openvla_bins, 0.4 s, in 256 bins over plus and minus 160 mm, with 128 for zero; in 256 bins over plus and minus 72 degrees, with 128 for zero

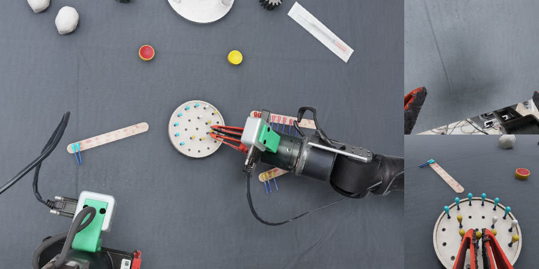R 26 -2 700, -93 -28 23, 32 -93 18, 4. L -142 160 567, -2 -2 100, 98 20 2, 99. Camera 719, 24 -10 -97

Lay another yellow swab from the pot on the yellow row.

147 132 103 116 138 131 0 128 128 128 128 128 128 255
